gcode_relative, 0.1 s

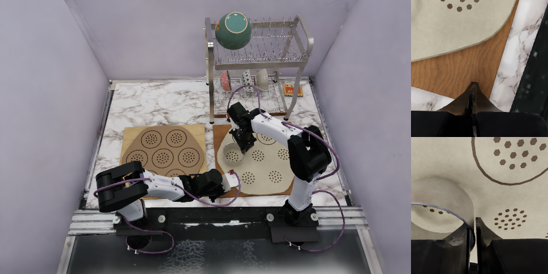R 289 -131 61, 14 3 -99, 45 -89 4, 5. L 112 -38 31, 23 -73 -65, -96 -30 0, 0. Camera -165 40 972, 50 0 -87, -1 -100 0

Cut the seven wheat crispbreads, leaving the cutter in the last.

T1 G91 G1 X1.0 Y-0.1 Z-2.9 A0.2 B-0.2 C0.0 S0.0
